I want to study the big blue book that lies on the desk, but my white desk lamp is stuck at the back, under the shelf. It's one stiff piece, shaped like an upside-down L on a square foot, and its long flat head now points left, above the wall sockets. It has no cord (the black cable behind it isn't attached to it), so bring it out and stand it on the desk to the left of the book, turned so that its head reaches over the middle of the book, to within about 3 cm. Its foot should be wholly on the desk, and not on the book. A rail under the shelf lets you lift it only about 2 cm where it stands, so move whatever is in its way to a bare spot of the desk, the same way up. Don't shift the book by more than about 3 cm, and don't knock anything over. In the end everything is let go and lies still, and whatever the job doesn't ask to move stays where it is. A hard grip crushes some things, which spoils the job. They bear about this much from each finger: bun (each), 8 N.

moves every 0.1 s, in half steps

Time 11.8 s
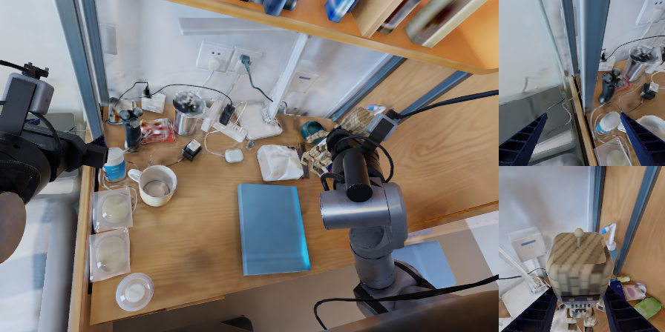C557 R609608342540531586591499458055e623616249 L459623317507558581600499492104e467610206

R522508482500506500490
R520510484500506500490
R521510486500506500490e498506476
R521510486500506502490e496506474
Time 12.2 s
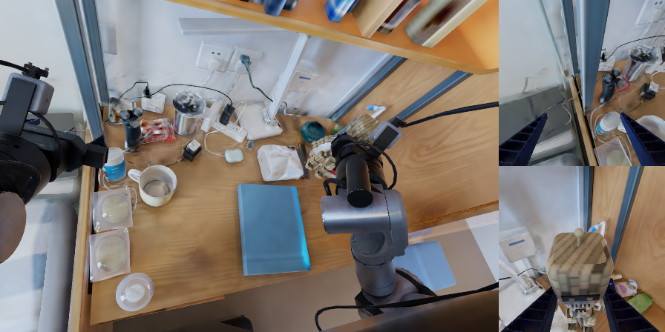C557 R613609339544531585589499454055e624617246 L459623317507558581600499492104e467610206

R523512486500506502490
R523510488500506500490
R523510488500508500490
R525508488500508500490
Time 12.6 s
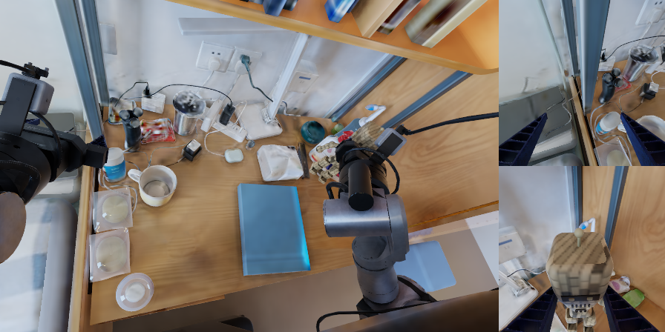C557 R619611336548531582586500449055e625618242 L459623317507558581600499492104e467610206

R525510486500506500490
R525510486500506500490e502502476
R523512488500506500490e498504478
R523512490500506500490
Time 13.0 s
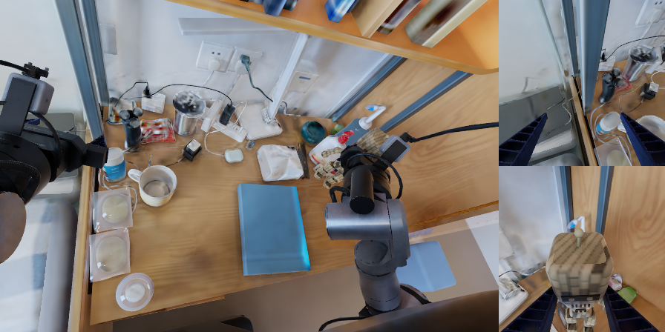C557 R623613334552531580584499446055e626618238 L459623317507558581600499492104e467610206

R523512490500506500490
R523512490500506500490
R525514490500506500490
R525514492500506500490
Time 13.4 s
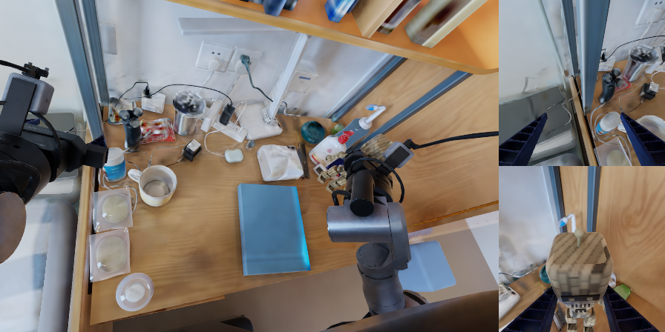C557 R629615332555531577581500442055e628618235 L459623317507558581600499492104e467610206

R525516492498506500490
R525516492498506500490
R525516494500506500490
R523518494500506500490
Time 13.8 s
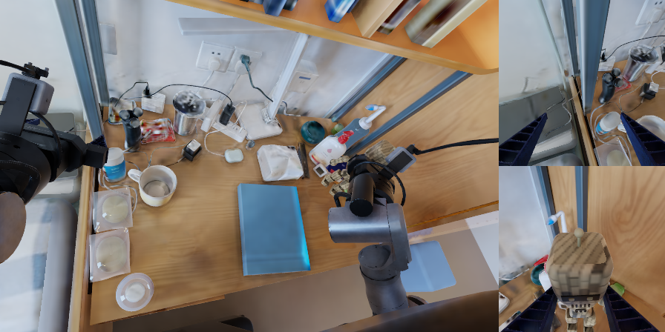C557 R634618330559531575579500438055e629617233 L459623317507558581600499492104e467610206

R523518494500506500490
R523516494500506500490
R514512495
R512510497
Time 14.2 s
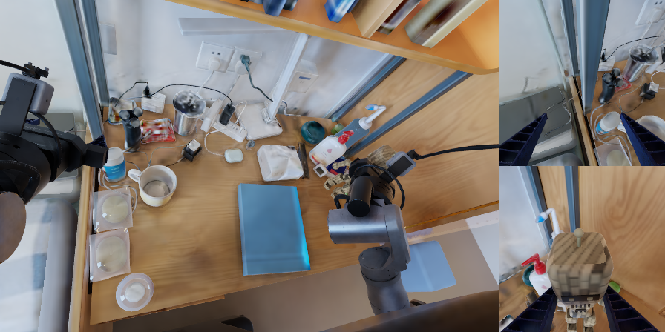C557 R637620329561531573577500436055e631617231 L459623317507558581600499492104e467610206

R516512497500502498490
R516512495498504500490
R514512495
R512510497500504500490
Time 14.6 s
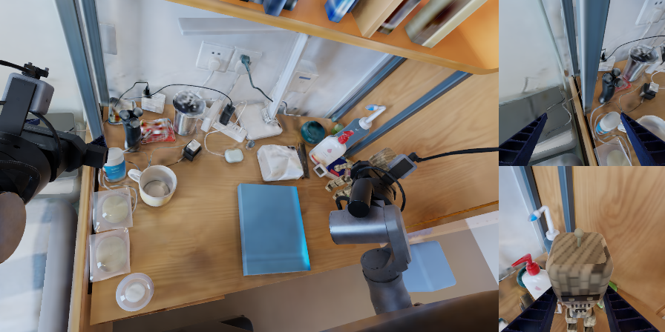C557 R640622329562531572576500434055e632617230 L459623317507558581600499492104e467610206

R512510497
R510510497
R510510497500502500490
R510510499
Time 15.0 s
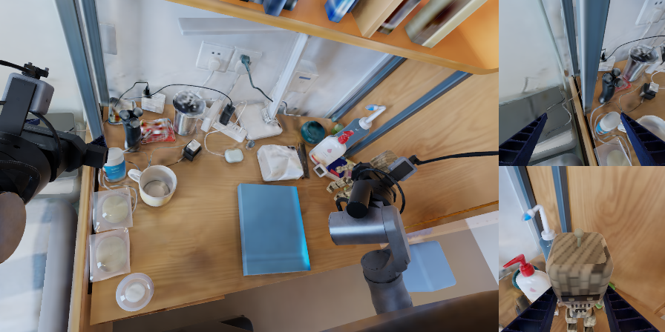C557 R642624328564531571574500433055e632617229 L459623317507558581600499492104e467610206

R508508499498502500490
R508508497
R508508497500502500490
R508508499
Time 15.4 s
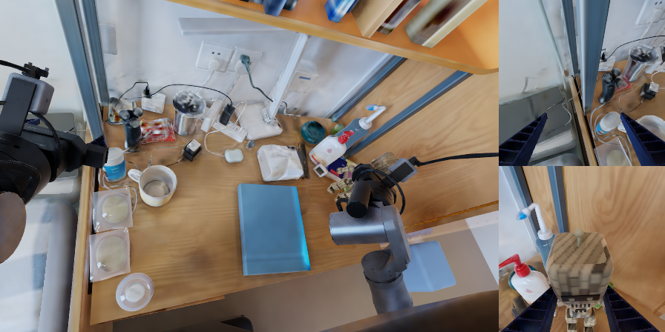C557 R644625328565531570573500432055e633616228 L459623317507558581600499492104e467610206

R506506499
R506504499498502500490
R506506499
R506508499500502500490
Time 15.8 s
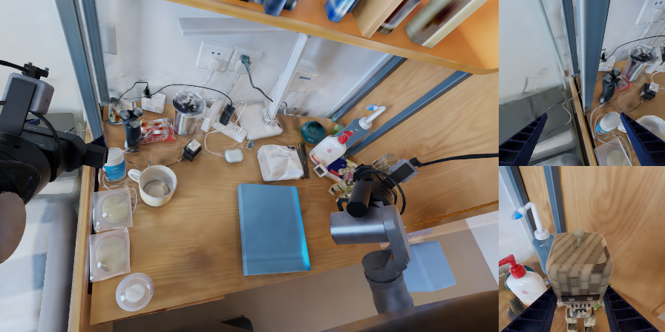C557 R645625328565531569573500431055e633616228 L459623317507558581600499492104e467610206

R506508499
R508508497500502500490
R508508497
R506506499
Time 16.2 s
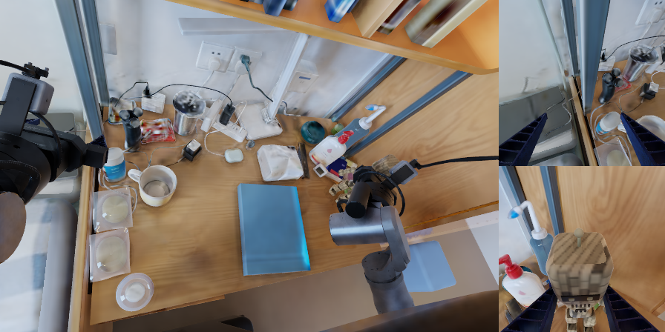C557 R646626327566531568572500430055e633616227 L459623317507558581600499492104e467610206

R504504500
R500502500
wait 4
R500510500
R500516500
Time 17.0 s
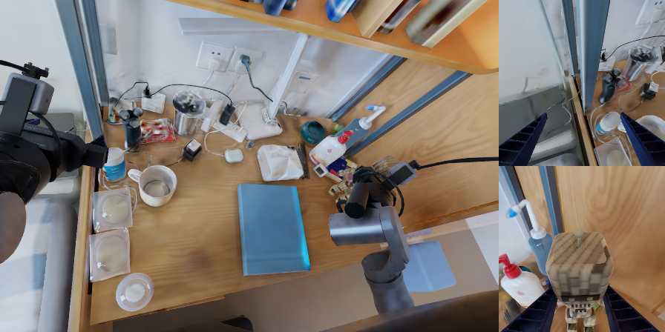C557 R647628327566531568572500430055e634616227 L459623317507558581600499492104e467610206

R500518500
R500516500
R500508500500502498532
R500502500500502498532
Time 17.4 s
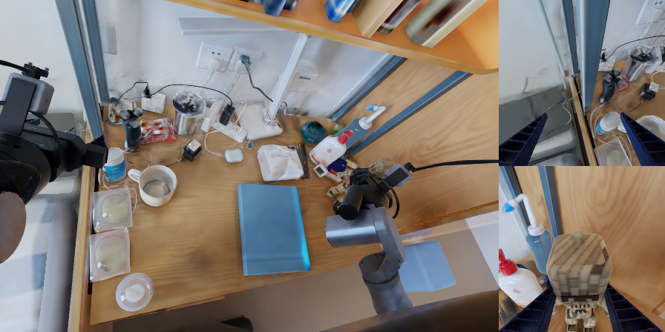C557 R647630327567530568571499430069e634616227 L459623317507558581600499492104e467610206

R498502500500500502526e505498507
R498504500498500502507e508498505
hold
hold
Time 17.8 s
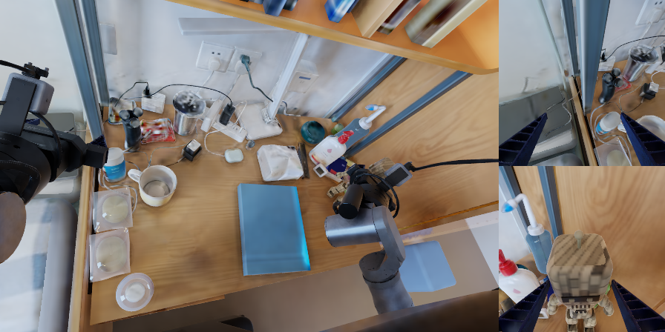C557 R647630327567531568571500430085e634616227 L459623317507558581600499492104e467610206

hold
R491498491
R484496482
R480496480
R480496478
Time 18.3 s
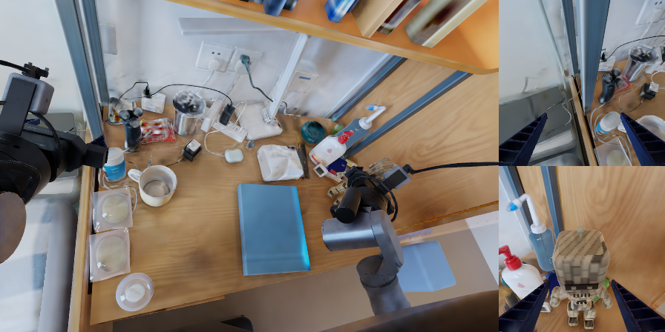C557 R644629324567531568571500430085e633616226 L459623317507558581600499492104e467610206

R480496478
R482496480
R480496482
R478496482
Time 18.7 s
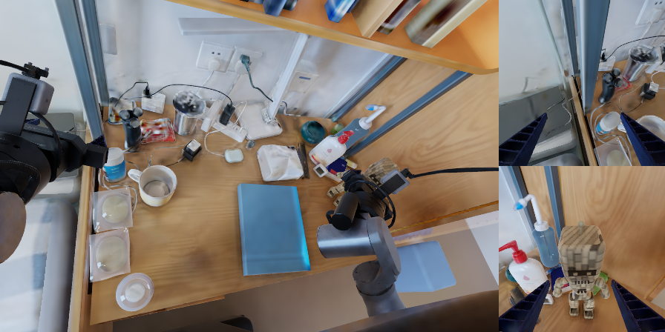C557 R640628321567531568571500430085e631617224 L459623317507558581600499492104e467610206

R475496490500498500500
R474496496
R476496504502498498500
R475494512
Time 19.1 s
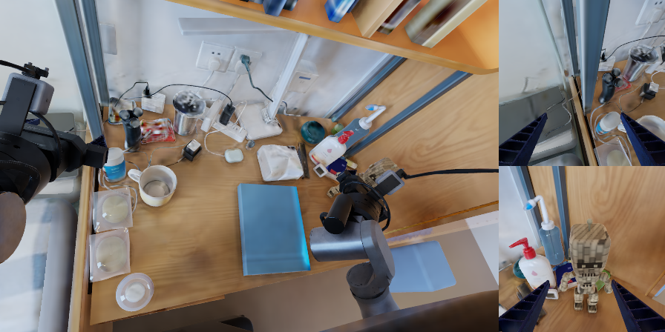C557 R635627320566530569572500431085e628618225 L459623317507558581600499492104e467610206

R485498509
R489498509500498500500
R487498511500498498500
R485498511
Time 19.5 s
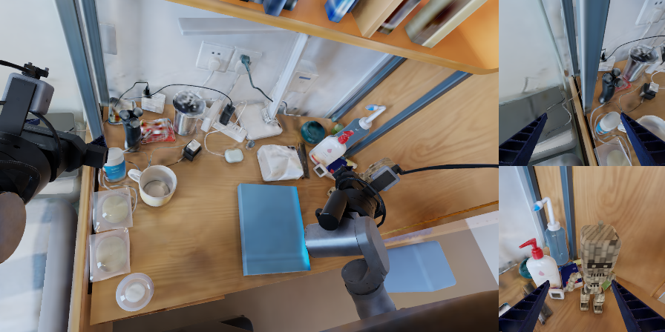C557 R632626322565529570573500432085e626618227 L459623317507558581600499492104e467610206

R487498511502498498500
R489498509
R489498509
R489498509
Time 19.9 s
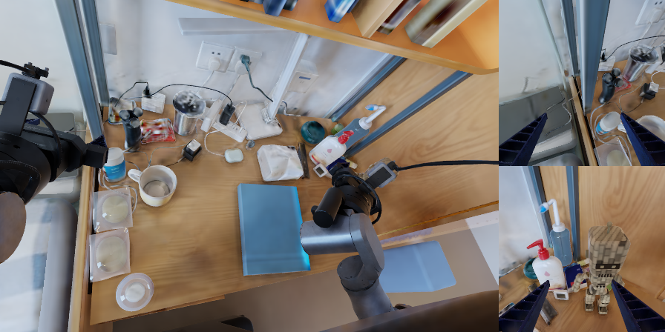C557 R630626324565528571574500432085e625619228 L459623317507558581600499492104e467610206

R491498507500498500500
R491498507
R491500507
R491500505
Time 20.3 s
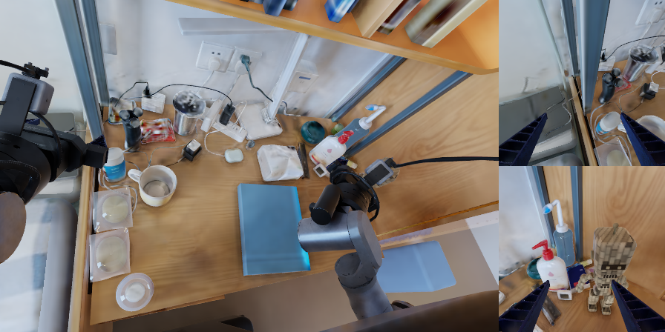C557 R628625326564528571574500433085e623619230 L459623317507558581600499492104e467610206

R493500505500498498500
R493500505
R496500504
R496498504
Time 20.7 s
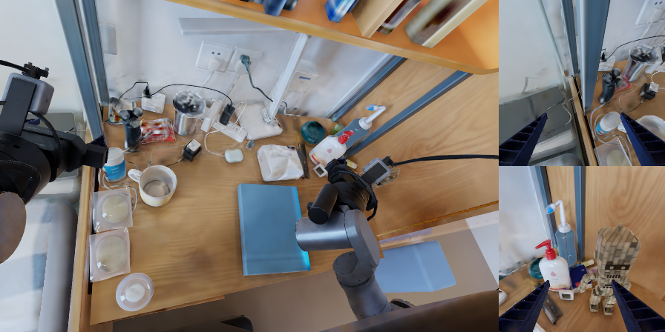C557 R626625326564527572575500434085e623619231 L459623317507558581600499492104e467610206

R495498506
R493498505e505500512
R493500505
R493500507502498498500
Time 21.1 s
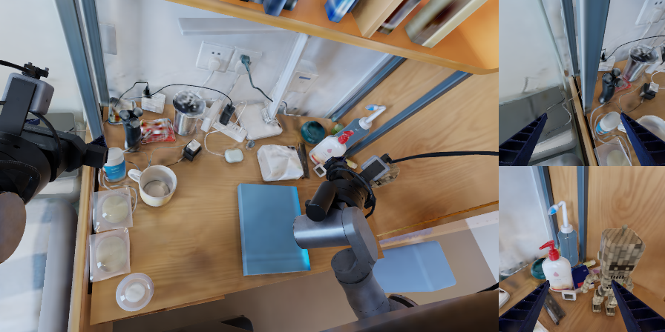C557 R625625327564527572575499434085e622619233 L459623317507558581600499492104e467610206

R493500505
R498498504
hold
hold
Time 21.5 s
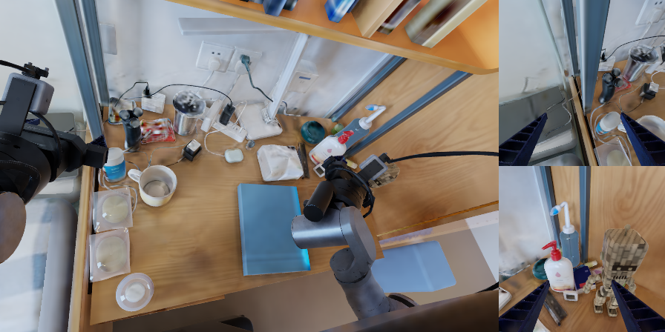C557 R624625328564526573575500434085e623619233 L459623317507558581600499492104e467610206

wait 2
R498502502e500500502
R493504505502498504500e502500504
R489506511505498509500e503500508
R482506518507496511500e505498512
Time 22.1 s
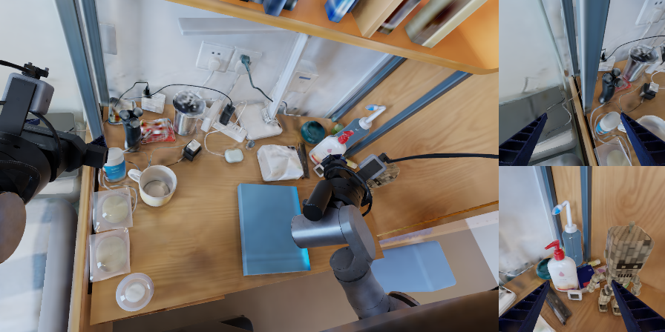C557 R623626330562527574576504435085e623619235 L459623317507558581600499492104e467610206

R474508524507494515500e506498519
R469512529508494519500e508496521
R465512533510494521500e510496525
R461514535512492523500e512494527
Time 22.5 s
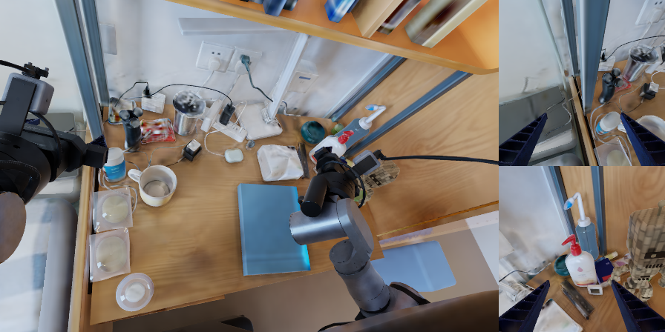C557 R616628336554531578577521439085e624618239 L459623317507558581600499492104e467610206

R457516536512492527500e513494529
R454518538509494529500e513492533
R452516540511494533500e513490537
R452518540511494535500e515488537
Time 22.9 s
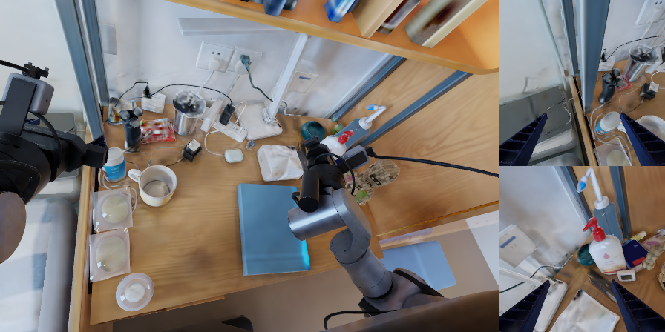C557 R607632343544535583572541444085e627617245 L459623317507558581600499492104e467610206

R452520538509496537500e514486539
R452518538507498539500e512484543
R455518536505500539500e512482545
R457518536502502540500e512480545
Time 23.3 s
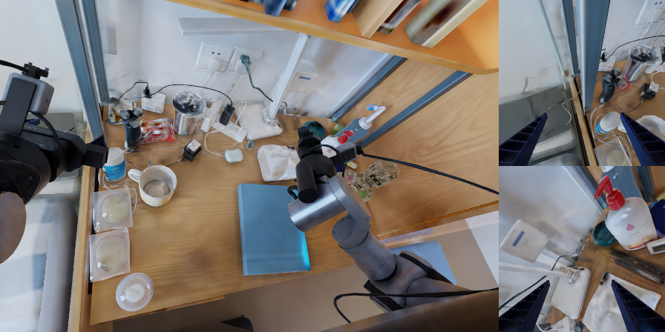C557 R596637351530543585554565447085e630613255 L459623317507558581600499492104e467610206

R459518534502504542500e514478545
R463516533500508544500e514474545
R465516529498510544500e512472545
R471510532498512544500e512470543
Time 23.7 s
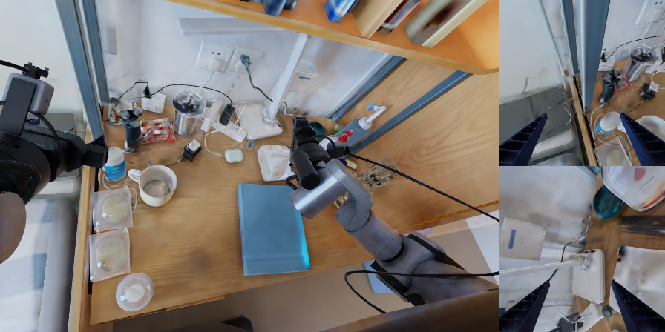C557 R587641358519553583525579444085e633608264 L459623317507558581600499492104e467610206

R475510530494514542500e512470541
R479506528494516542500e512468541
R484504527494518544500e514466539
R490502525492522543500e513464537
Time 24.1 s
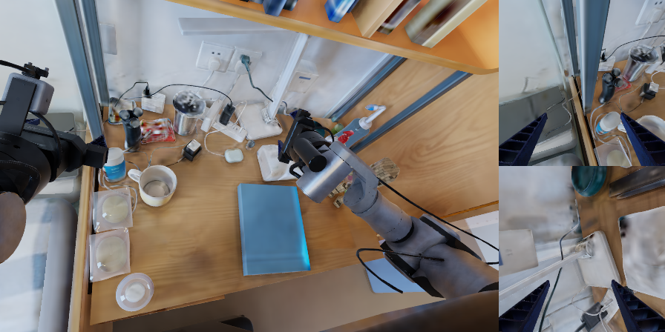C557 R583643362511561579494579439085e635602272 L459623317507558581600499492104e467610206

R492498525492524541500e511464537
R494494526492524539500e509464535
R498492526490526539500e509464531
R500488524490528539500e507464529
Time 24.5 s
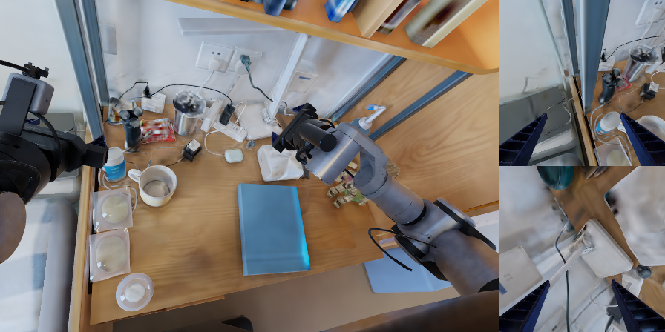C557 R581642368504570571454565439085e637593280 L459623317507558581600499492104e467610206

R500486524493528537500e508464527
R502484522493526535500e508464525
R504482520491526531500e508466521
R504482518491526529500e504468518
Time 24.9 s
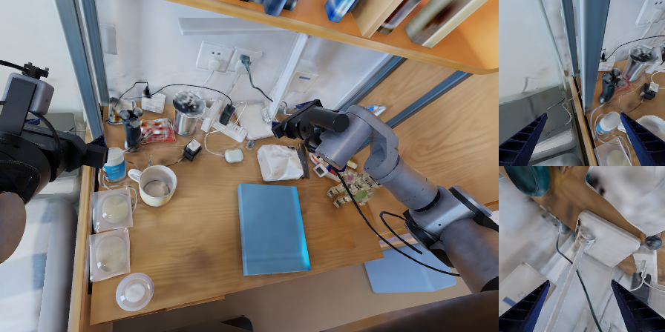C557 R581639371500574567430548447085e639587284 L459623317507558581600499492104e467610206

R502480518493524530500e507470517
R507482517493524528500e507472513
R507482515494522524500e505474512
R503484512494518520500e503478510
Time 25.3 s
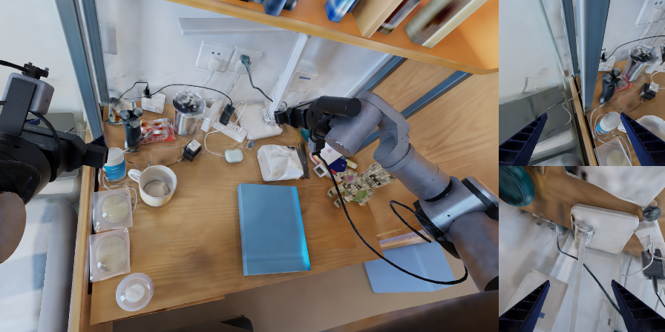C557 R582635375495578563413527460085e640581287 L459623317507558581600499492104e467610206

R503484512497516516500e503482508
R503488510497512514500e503486506
R503492506497508510500e504490502
R504496504499506506500e502494502
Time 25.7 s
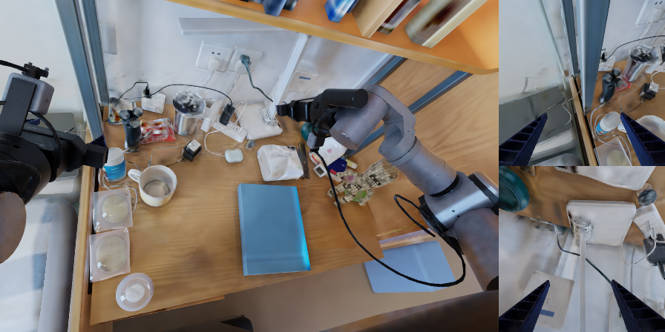C557 R582633376493579561408519466085e640578288 L459623317507558581600499492104e467610206

R502498502e502498500
hold
hold
hold
hold
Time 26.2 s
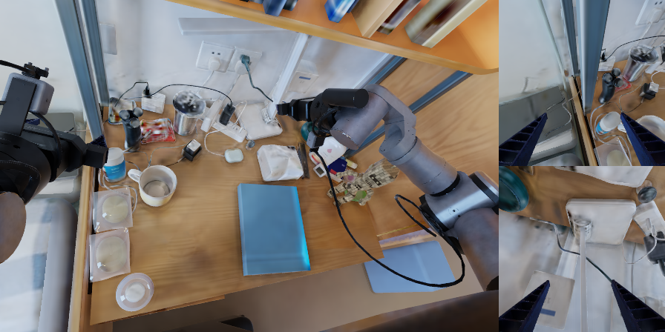C557 R582633377493578562407518467085e640578289 L459623317507558581600499492104e467610206

R499506508496500498490
R495512516492502497490
R490514519490502497483
R492518519490500495488
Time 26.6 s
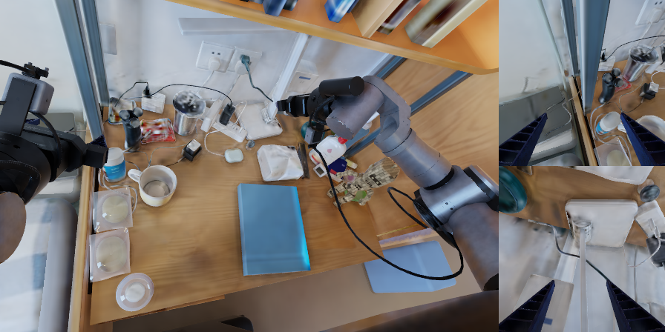C557 R581635380495582558407518467069e635577291 L459623317507558581600499492104e467610206

R496518522490502495484
R492516521490502497489
R492514521492502497485
R492514521494502497489
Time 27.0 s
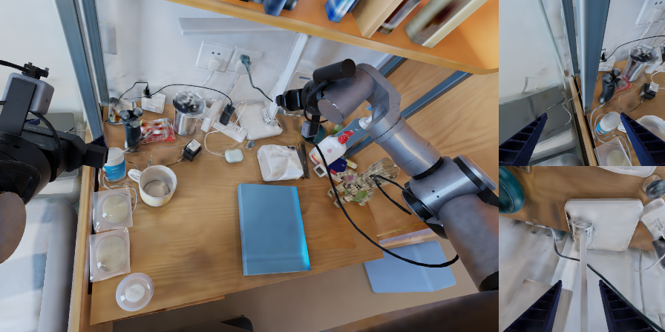C557 R580638384497585553407518467052e628576294 L459623317507558581600499492104e467610206

R490514521494500497485
R490512523496500500490
R492512523496502500486
R492512521494502497490
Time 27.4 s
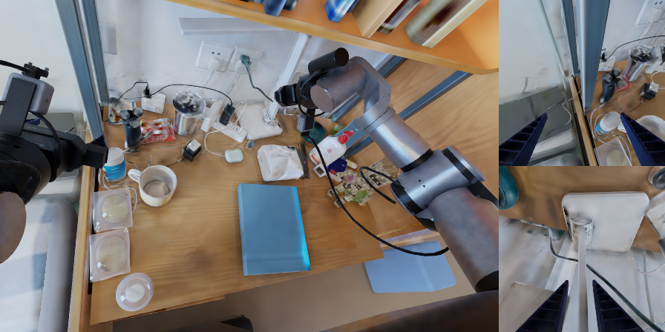C557 R579641389499587549407518466032e619574296 L459623317507558581600499492104e467610206

R495506514496500498466
R500502504500500500471
R500502498500500500485
R500502498500500500491
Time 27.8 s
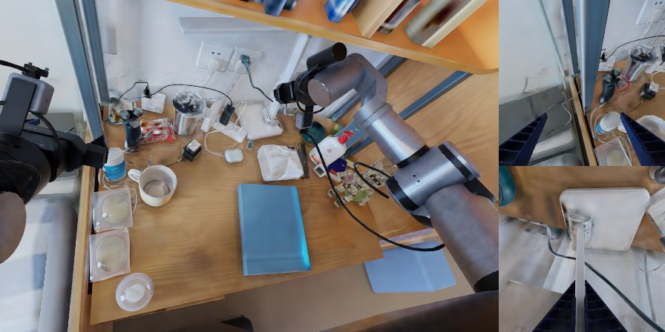C557 R578641390499587549408518466010e616574297 L459623317507558581600499492104e467610206

R500502500500500500491
R500502500500500500491
R502496496
R509488493504500500491
R513488489506500503491
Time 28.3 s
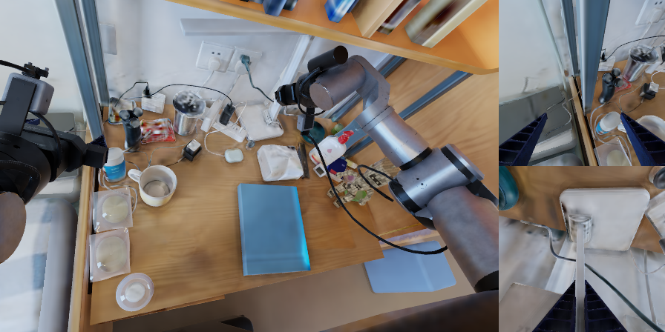C557 R579641389499587549407518467010e618574296 L459623317507558581600499492104e467610206

R513488491508498503491
R511486491510496505491
R511486489510496505491
R511488491510496505491
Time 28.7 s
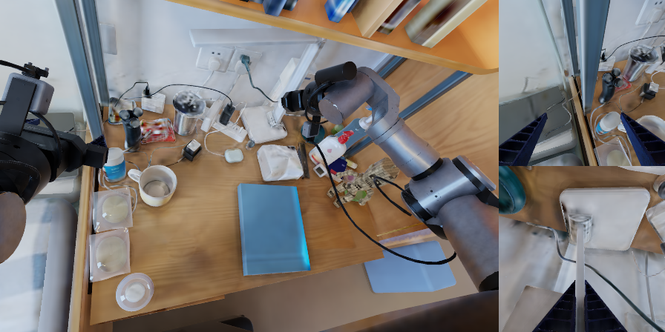C557 R583641386496584554408517466010e629577293 L459623317507558581600499492104e467610206

R509488491510496505491
R511486489511498507491
R513486489513498507491
R511488489513496507491
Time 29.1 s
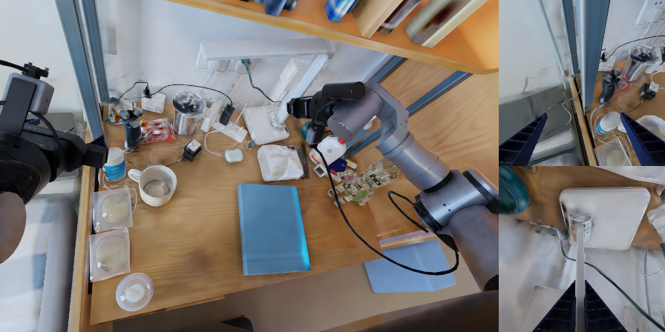C557 R586640383493580559407517466010e637579289 L459623317507558581600499492104e467610206

R509488487513498507491
R509484487514500505491
R505480488512498505491
R503472492510498505491
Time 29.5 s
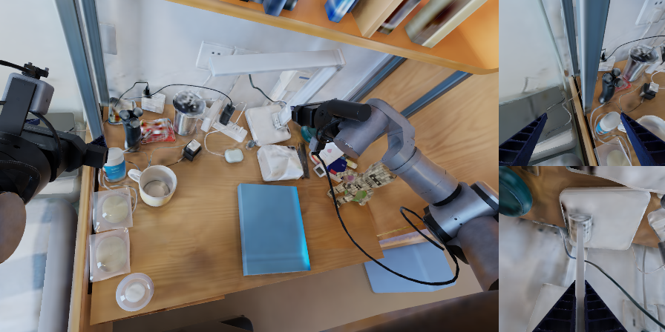C557 R589638379489575565407516467010e645580284 L459623317507558581600499492104e467610206

R502464496508500505491
R500458502506500505491
R500458504
R500458502
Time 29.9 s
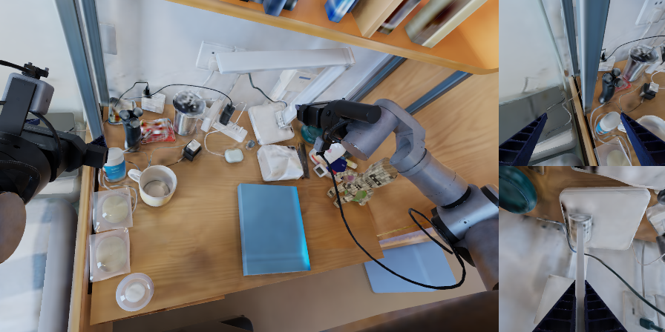C557 R590634378489574566407515467010e648579283 L459623317507558581600499492104e467610206

R498454504
R498454502
R500456498
R500460496
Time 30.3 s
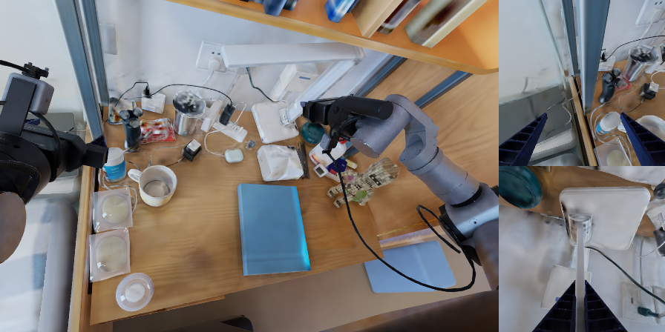C557 R591628376489574566407515467010e651576283 L459623317507558581600499492104e467610206

R498460496
R498470500
R496480504
R495484506
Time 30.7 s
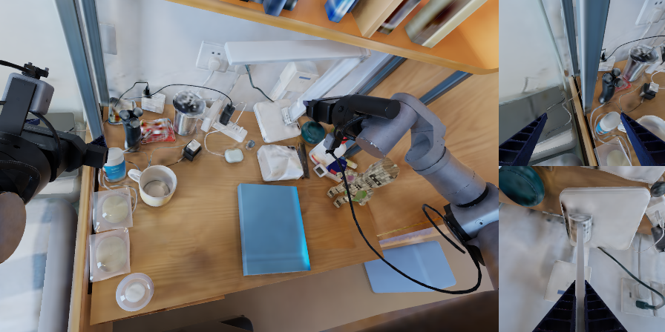C557 R591626375488574567407515467010e652575283 L459623317507558581600499492104e467610206

R495484506
R497486508
R497486508
R497488506
R498492504
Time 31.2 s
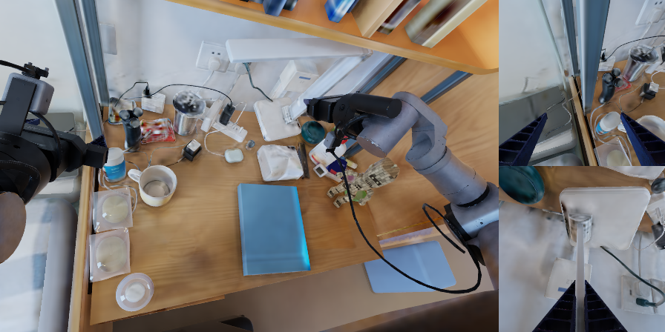C557 R591624376488573567407515467010e652574283 L459623317507558581600499492104e467610206

R498494502
R498496502
hold
hold
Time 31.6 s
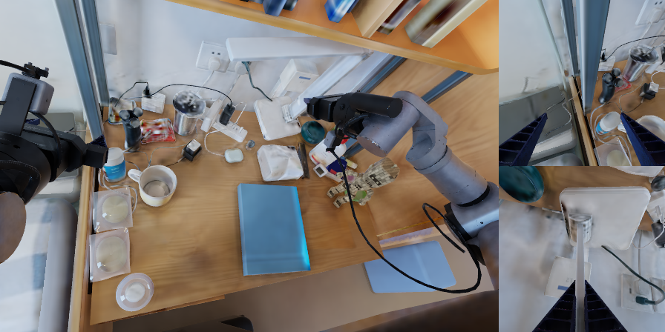C557 R591624376488573567407515467010e652574283 L459623317507558581600499492104e467610206

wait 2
R497496490502496500491
R494490481504494500491
R486494479502490502491
R480500480500488502491
